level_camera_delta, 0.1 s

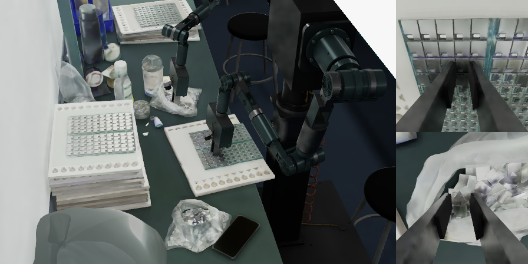R -89 1269 1833, -13 99 -3, -21 0 98, 24. L 62 1271 1530, -11 99 -2, -29 -1 96, 16. Camera 1306, 0 61 79, 100 0 0

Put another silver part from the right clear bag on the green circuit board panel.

R500500500500500500498 L500500500500500500498
